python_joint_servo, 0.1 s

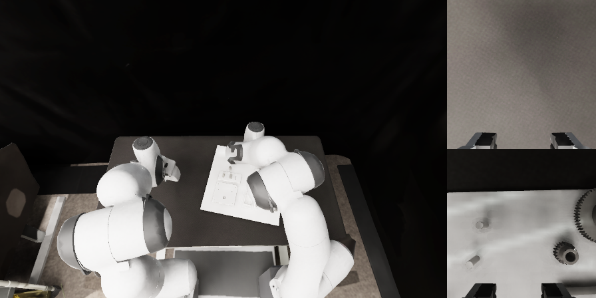R joints 33 35 -19 -117 22 149 59, 575 -117 63, 1 1 -100, -27 -96 -1, 33. L joints 4 -4 4 -151 0 147 67, 423 311 181, 0 0 -100, -24 -97 0, 39. Camera -81 49 1200, 54 -2 -84, -3 -100 1
right.servo_j([0.574, 0.609, -0.333, -2.046, 0.386, 2.602, 1.022])
right.gripper.move(0.033)
left.servo_j([0.077, -0.066, 0.070, -2.634, 0.008, 2.568, 1.169])
left.gripper.move(0.039)

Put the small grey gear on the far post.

right.servo_j([0.527, 0.615, -0.327, -2.058, 0.382, 2.611, 0.953])
right.gripper.move(0.034)
left.gripper.move(0.040)
